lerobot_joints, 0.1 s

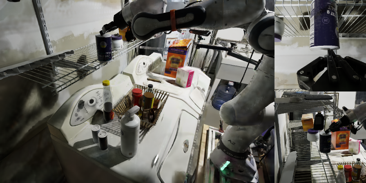R joints -60 -1 59 -106 8 166 -7, 750 -8 464, 86 1 -50, -1 100 0, 0. Camera 246 650 627, 34 -77 -54, -90 -43 5
{"j1.pos": -60.0, "j2.pos": -1.4, "j3.pos": 59.0, "j4.pos": -106.4, "j5.pos": 7.8, "j6.pos": 166.2, "j7.pos": -7.0, "grip.pos": 0}

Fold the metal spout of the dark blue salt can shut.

{"j1.pos": -59.9, "j2.pos": -1.4, "j3.pos": 59.0, "j4.pos": -106.3, "j5.pos": 7.8, "j6.pos": 166.1, "j7.pos": -7.0, "grip.pos": 48}
